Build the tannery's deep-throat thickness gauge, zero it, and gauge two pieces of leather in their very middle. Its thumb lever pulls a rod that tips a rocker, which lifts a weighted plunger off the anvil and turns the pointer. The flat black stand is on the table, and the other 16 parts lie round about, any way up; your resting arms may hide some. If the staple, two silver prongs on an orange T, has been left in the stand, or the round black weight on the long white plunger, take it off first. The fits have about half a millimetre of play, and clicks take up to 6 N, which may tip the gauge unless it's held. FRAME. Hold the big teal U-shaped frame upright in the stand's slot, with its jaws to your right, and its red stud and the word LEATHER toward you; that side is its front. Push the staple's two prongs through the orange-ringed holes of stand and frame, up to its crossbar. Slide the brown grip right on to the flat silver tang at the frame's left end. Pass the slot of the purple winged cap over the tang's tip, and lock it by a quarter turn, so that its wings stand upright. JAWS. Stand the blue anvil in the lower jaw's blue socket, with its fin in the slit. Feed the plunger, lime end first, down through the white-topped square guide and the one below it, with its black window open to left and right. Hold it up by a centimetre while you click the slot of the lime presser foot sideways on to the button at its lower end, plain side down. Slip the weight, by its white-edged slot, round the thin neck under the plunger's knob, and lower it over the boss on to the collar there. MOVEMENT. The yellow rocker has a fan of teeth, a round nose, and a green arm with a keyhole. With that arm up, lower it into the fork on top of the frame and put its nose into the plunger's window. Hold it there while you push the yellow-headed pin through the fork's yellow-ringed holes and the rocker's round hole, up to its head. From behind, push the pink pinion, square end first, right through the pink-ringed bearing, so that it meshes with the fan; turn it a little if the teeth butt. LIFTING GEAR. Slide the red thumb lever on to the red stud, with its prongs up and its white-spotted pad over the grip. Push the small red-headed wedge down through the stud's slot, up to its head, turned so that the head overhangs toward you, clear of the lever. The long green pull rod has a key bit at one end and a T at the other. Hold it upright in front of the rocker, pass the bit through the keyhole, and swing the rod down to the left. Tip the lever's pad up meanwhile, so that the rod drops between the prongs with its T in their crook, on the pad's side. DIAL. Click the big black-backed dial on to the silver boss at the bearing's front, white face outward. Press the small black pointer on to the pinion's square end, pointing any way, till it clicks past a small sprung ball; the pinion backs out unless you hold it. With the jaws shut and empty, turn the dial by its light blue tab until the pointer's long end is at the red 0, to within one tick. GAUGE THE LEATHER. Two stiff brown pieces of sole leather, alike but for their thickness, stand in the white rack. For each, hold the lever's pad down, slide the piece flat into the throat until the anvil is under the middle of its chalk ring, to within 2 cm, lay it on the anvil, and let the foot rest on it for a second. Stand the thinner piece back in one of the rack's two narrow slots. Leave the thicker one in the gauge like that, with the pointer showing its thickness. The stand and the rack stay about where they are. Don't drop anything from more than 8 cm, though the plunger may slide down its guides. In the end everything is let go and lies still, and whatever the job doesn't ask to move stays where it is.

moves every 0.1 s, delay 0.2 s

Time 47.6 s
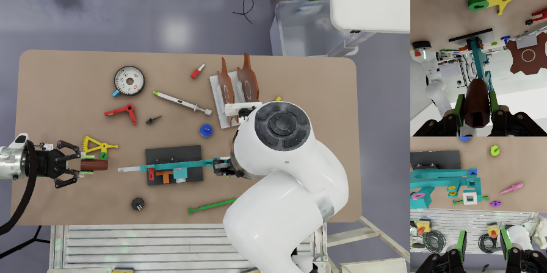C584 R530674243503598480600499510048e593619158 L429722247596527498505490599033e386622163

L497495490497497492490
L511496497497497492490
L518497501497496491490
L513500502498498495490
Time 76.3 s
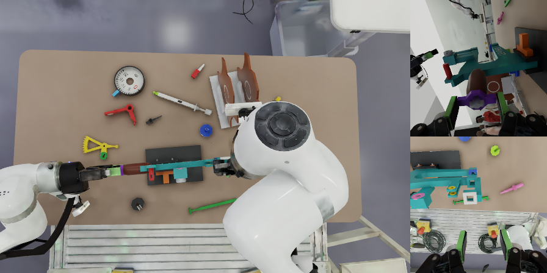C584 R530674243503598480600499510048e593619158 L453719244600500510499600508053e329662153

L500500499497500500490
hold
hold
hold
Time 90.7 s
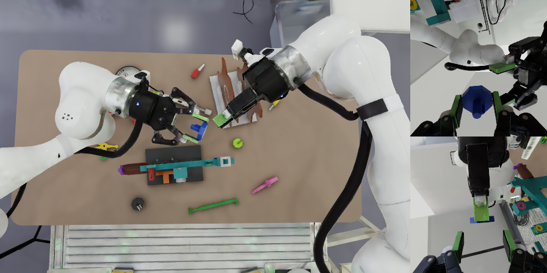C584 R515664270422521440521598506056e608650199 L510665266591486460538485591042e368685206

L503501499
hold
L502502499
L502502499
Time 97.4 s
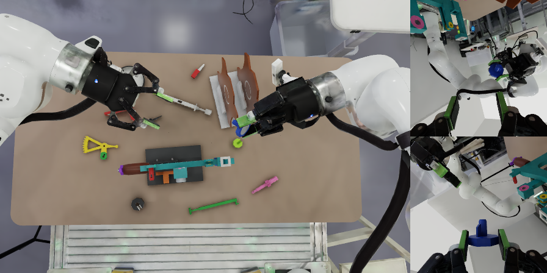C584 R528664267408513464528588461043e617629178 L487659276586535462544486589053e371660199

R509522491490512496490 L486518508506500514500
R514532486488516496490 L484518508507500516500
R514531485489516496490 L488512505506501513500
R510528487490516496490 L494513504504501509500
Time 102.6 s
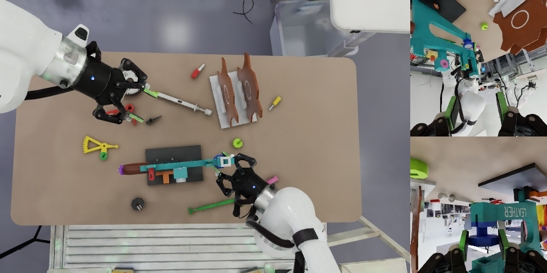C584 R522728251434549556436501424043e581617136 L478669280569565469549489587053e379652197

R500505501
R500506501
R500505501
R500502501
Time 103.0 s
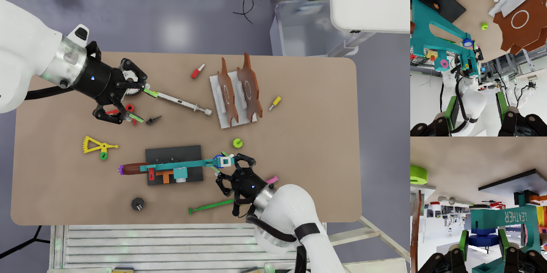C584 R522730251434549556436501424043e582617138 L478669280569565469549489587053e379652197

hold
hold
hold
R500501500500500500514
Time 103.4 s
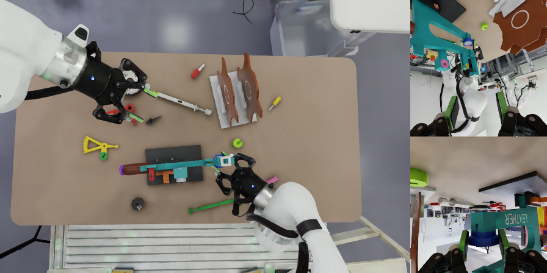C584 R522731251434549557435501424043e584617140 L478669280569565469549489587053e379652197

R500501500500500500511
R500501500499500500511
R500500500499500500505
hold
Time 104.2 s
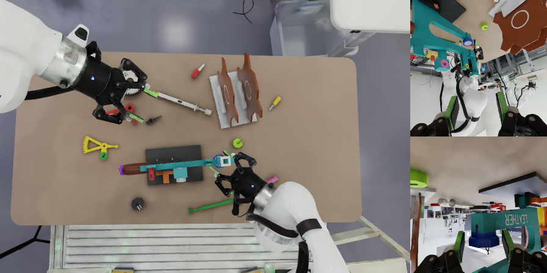C584 R522731251434550556435500424054e584617140 L478669280569565469549489587053e379652197

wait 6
R506495494
R512490489
R513489484500497501500
R510492483500495501500
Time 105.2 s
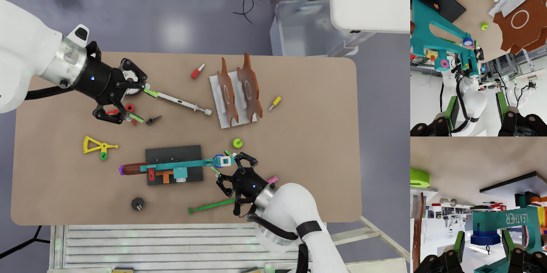C584 R525729250434550556435501424054e582617136 L478669280569565469549489587053e379652197

R513495485498491502500
R513495483497488501500
R511495476496485499492
R511495473496485498492
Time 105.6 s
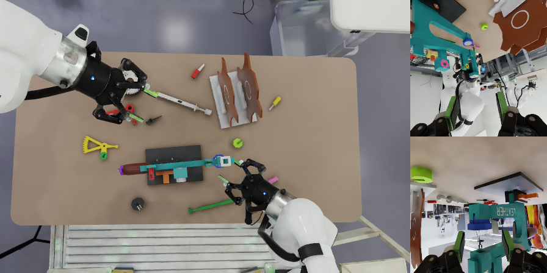C584 R529726242427550547445498416054e578618124 L478669280569565469549489587053e379652197

R512499479495487497495
R513503488496490497500
R511508504496490495500
R510511514495489494500
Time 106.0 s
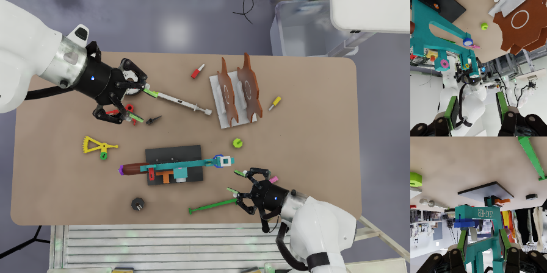C584 R534726234423556530461496408045e580618123 L478669280569565469549489587053e379652197

R509513525494489490500
R508515527494489488500
R505514526495490485500
R504513526495491484500
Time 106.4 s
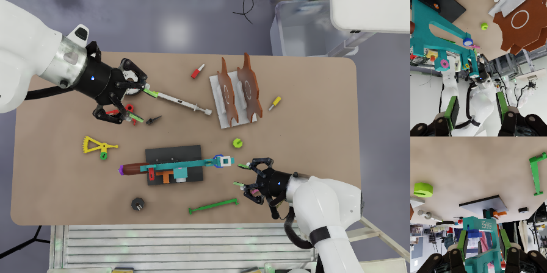C584 R538731242428568513475493403045e587616138 L478669280569565469549489587053e379652197

R506513524496492482500
R505513524496493482500
R505512522498495482500
R504511520499496483500
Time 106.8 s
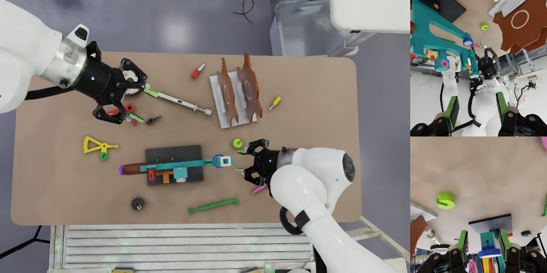C584 R541736252447585502485493401045e598617154 L478669280569565469549489587053e379652197

R502507512499498489500
R502505510500499490500
R504506510500499490500
R502506511500499489500
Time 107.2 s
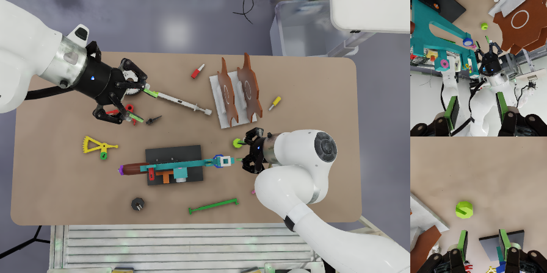C584 R542739258463593500487495401045e604620163 L478669280569565469549489587053e379652197

R500505507500499494500
R503504506500499495500
R502504505500499494500
R501504507500499493500
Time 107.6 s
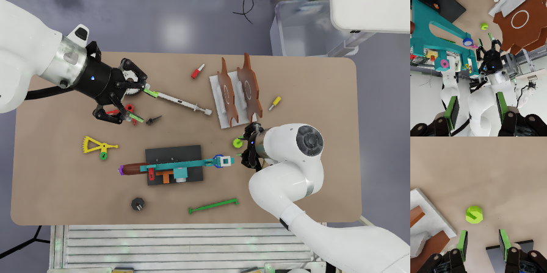C584 R543741262475597501488498401045e604622167 L478669280569565469549489587053e379652197

R501504506500499495500
R502504505501499495500
R502504504501499495500
R500503502500500497500
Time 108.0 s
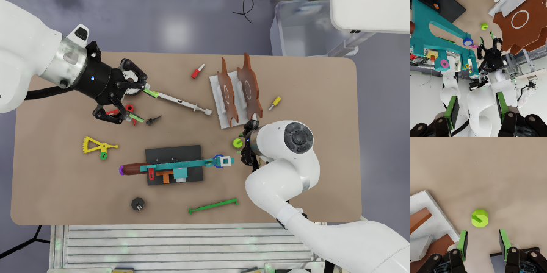C584 R544742264484599502489501401045e604623169 L478669280569565469549489587053e379652197

R500502501
hold
hold
hold
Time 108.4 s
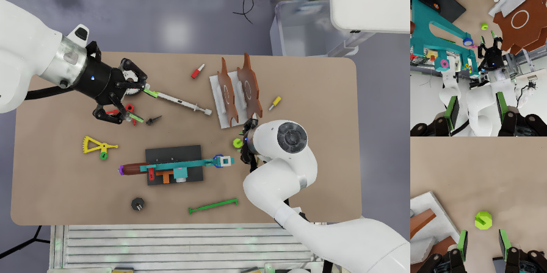C584 R544742265487599503489502401045e603623170 L478669280569565469549489587053e379652197

hold
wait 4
R499509500
R498516500
R498516501
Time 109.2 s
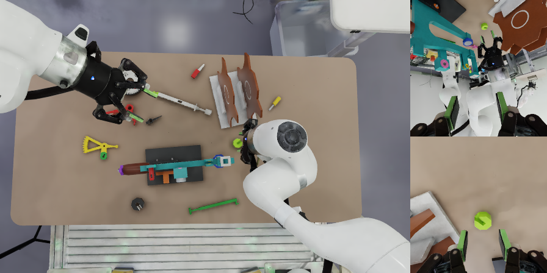C584 R543743265486599502490501401045e604624172 L478669280569565469549489587053e379652197

R499512501
R499509500500500499500
R499510500
R499510502
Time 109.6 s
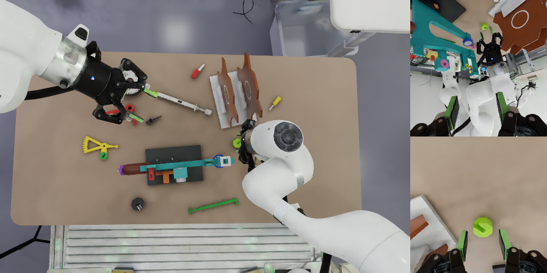C584 R543749264486599502490500401045e605626175 L478669280569565469549489587053e379652197

R500505502
R499505501
R499506501
R500508501
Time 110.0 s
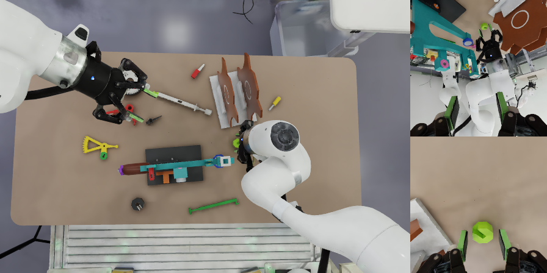C584 R542751265486599501490500401045e605627177 L478669280569565469549489587053e379652197

R500506501
R500502501
hold
R500501500500501500460
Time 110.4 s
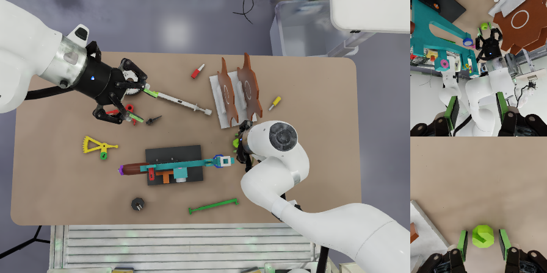C584 R542753265486599501490500401045e605628178 L478669280569565469549489587053e379652197

R501501500500501500460
R500501500500500500460
R499500500500500500467
R500500500500500500468
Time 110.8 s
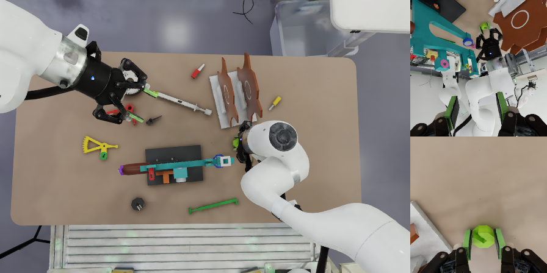C584 R542754265486599501489500401032e605628178 L478669280569565469549489587053e379652197

R500500500500500500468
R500500500500500500468
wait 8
R500492500 L502498497502500502493
R500483500 L504496495504500504493
R500470499 L507494491507499507495
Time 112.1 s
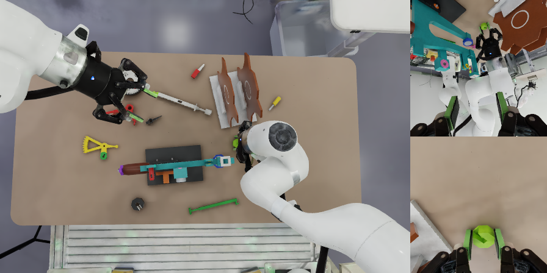C584 R542753265486599502489500401032e604627177 L478669280569566469549489586051e379650196

R499463497 L508493489508499509500
R499473497 L505496491506499507500
R498475496 L506495492505499506500
R497472496 L506496492506499506500
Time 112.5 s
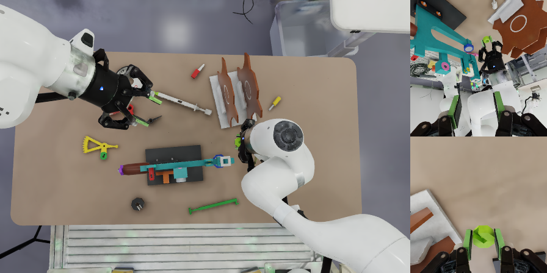C584 R542740265487599502489501401032e603624171 L481665276561576477550486586045e381644192

R498461496 L509494488508499509500
R498474496 L506494491506500506500
R498478496 L505495493505500506500
R498475497 L504497494506499506500
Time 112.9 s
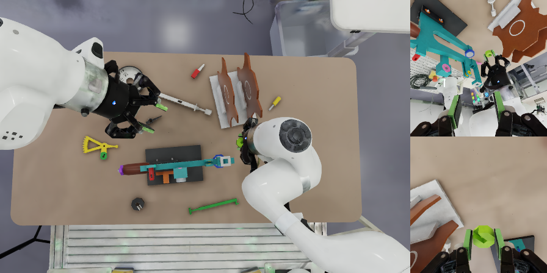C584 R541728264487599502489501401032e601620164 L485663272553584485551483584045e383638187

R498461496 L509494488509499509500
R498472495 L508493490506499506500
R498478496 L505496492505500506500
R499474498 L504497494506500506500
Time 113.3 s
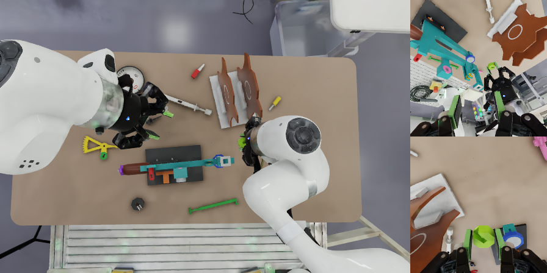C584 R540717263487599502489501401032e598618158 L488660268544590494552480583045e387633181

R497461497 L509494488508499509500
R497473495 L508494490506499506500
R498479496 L505497493505500506500
R499475497 L505499494506500507500
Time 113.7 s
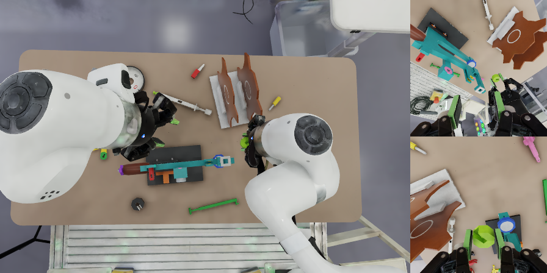C584 R540706262487599502489501401032e596617153 L490659265536593502554478582045e391629177

R497461496 L510495488509499509500
R497473495 L509495489506499506500
R498478496499498500490 L505498492505500506500
R499474498499496500490 L504500493505500506500
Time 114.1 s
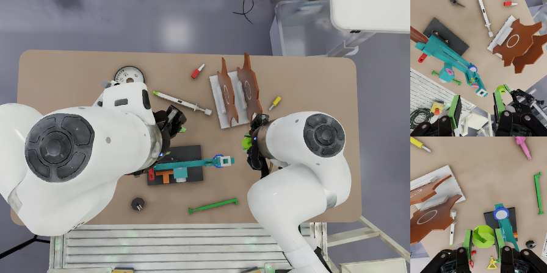C584 R539693261487599502489501401032e595616150 L494656260524596512556476579045e396625171

R498461497499494499490 L510498487508499509500
R498474496499496499490 L509497489506499506500
R498479497499496499490 L507500492506500506500
R497474497500495499490 L505502494506500507500
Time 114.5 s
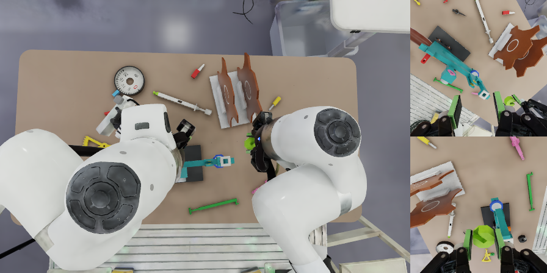C584 R539682260488599501495500400032e594616149 L497656256514597521558475578045e400622165

R498461496499494498490 L510501488509499509500
R499474496499496499490 L510498489506499506500
R498478498499496499490 L506501492505500506500
R498474498500495499490 L505504494506500507500
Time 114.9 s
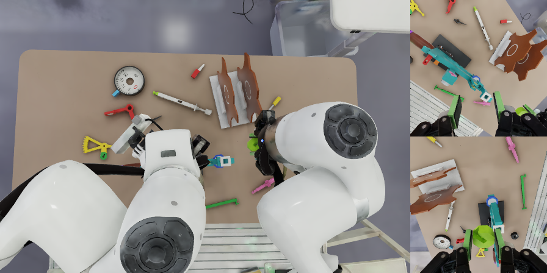C584 R538670259489599500502500400032e595616151 L500656252504595531560473575045e405620160

R496461496499494498490 L510504488508499509500
R498474496499496499490 L509502489506499506500
R498479498499496499490 L506503492505500505500
R497474496500495499490 L504506495506500507500
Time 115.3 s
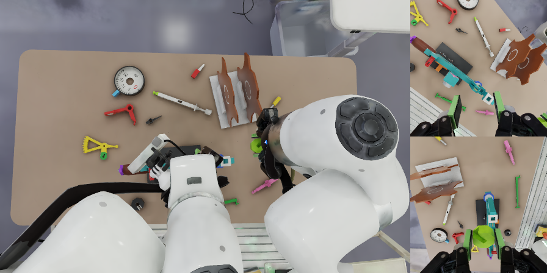C584 R537658258491600499509500400032e596618155 L503657248494592539562473573045e410619156

R494461493499494498490 L510507489509500509500
R497474495499497499490 L509504489506499506500
R496478495499497499490 L505505494505499506500
R494473492500494499490 L505507496506499508500
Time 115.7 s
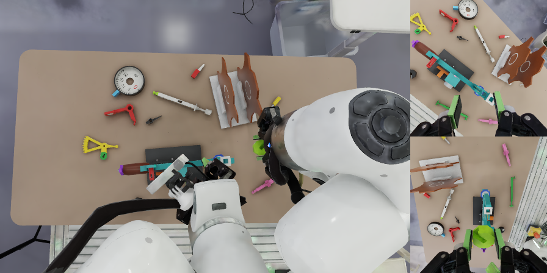C584 R536647256493600498515499401032e596620162 L506659244485587548565472571045e413619154

R492462487500494498490 L512510488509500509500
R497477493499497499490 L507505491506500505500
R493484490499496499490 L505507494506499507500
R487481483499495499490 L507511493509499510500
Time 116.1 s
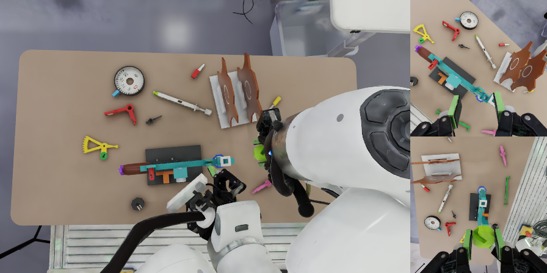C584 R534637253495600498522499402032e594624169 L509661240476580555567473569045e417621157

R488480482500496499490 L512513488508500509500
R488495482499496499490 L510512488509499509500
R486510481499495499490 L507511493511498511500
R483521477500494499490 L514519487512499513500
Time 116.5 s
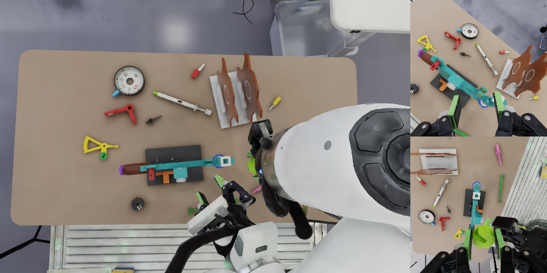C584 R529632247497600496528498404032e590625170 L511665237465569563570474567045e422623160

R487526479501494499490 L512517486510500511500
R493529485500495499490 L506508494508499508500
R492530489499495499490 L506509495507499508500
R492531489500494499490 L509513491508499509500
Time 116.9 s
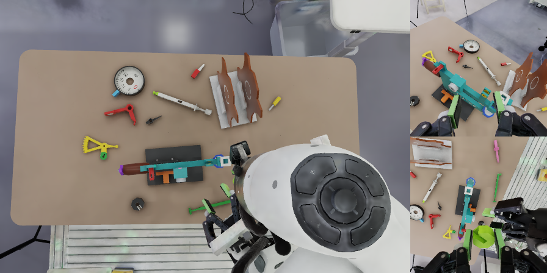C584 R523642239499600496536497407032e592619159 L515671233454552572573476563045e430628163

R493535490500494499490 L510513490509500509500
R496523494500497499490 L506507495505500506500
R496522495500497499490 L505506495505499506500
R496526495499495500490 L506507494506499507500
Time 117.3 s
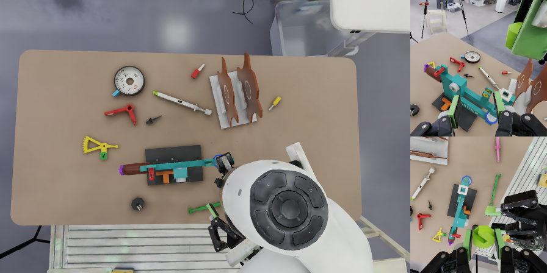C584 R521654235502600496542496409032e591616148 L518676229449538577576479561045e438633164

R496538493500494499490 L511513489509500509500
R496524494500496499490 L508510492506500506500
R497521495500496499490 L505506496505499505500
R496526495499495500490 L505506496505499506500
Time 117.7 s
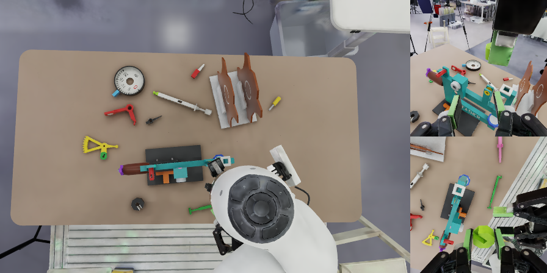C584 R519664233503600496548495412032e589616143 L520680226445526579578481560045e444637165

R496534495500495499490 L508511491507500508500
R497523496501497499490 L507510492505500506500
R497514496500497500490 L503504497503500503500
R498514497499497500490 L502502500502500503500
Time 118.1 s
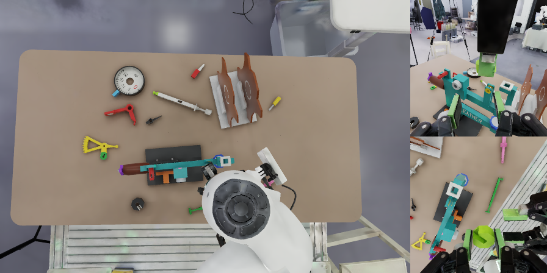C584 R518676231505600496553494416032e587616140 L522683223442513581579483559045e450642164

R498516497499497500490 L504505497503500504500
R497513497 L504506496503500503500
R498509498500498500490 L503504498502500502500
R499506498
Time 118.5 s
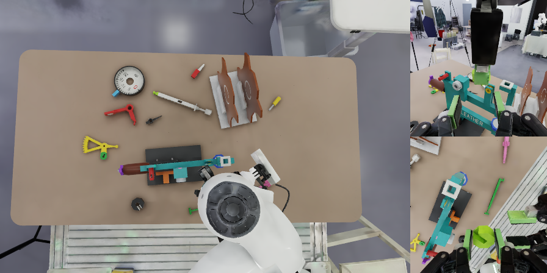C584 R517681230505600495556493418032e587616139 L523684222442508581579484559045e453644164

R499505498 L500502501
R499506498 L499504502
R499508498500498500490 L498504504
R499508498 L498504505
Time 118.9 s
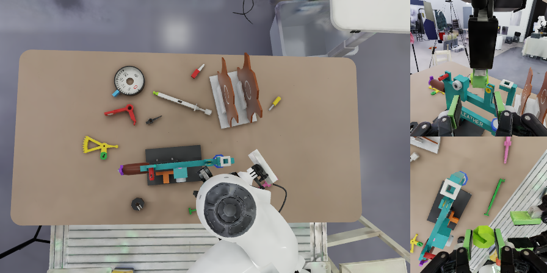C584 R517684230506600496557493418032e587616138 L523685223442507581579485559045e453644164

R499505498 L499503503
R499502498
hold
hold
